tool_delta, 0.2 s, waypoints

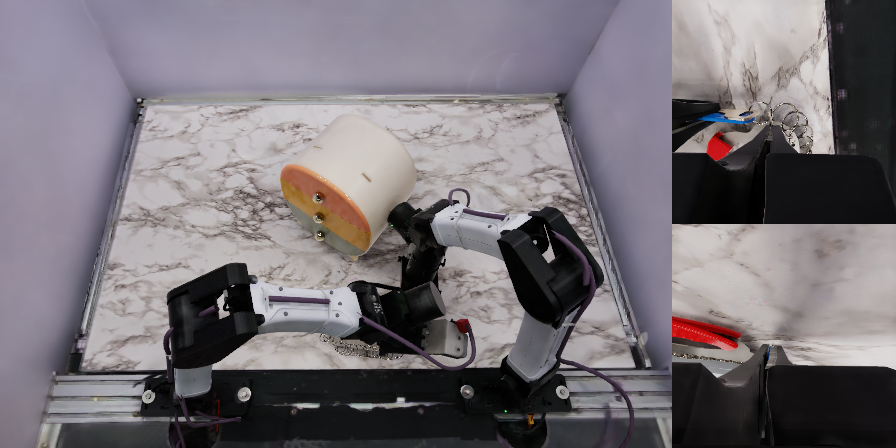R 147 945 321, -16 94 -29, 98 11 -16, 3. L 131 927 260, 49 87 2, -15 11 -98, 3. Camera 965, 0 87 49, 100 0 0

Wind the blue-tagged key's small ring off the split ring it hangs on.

R499497501502502499497 L510494499501506499497
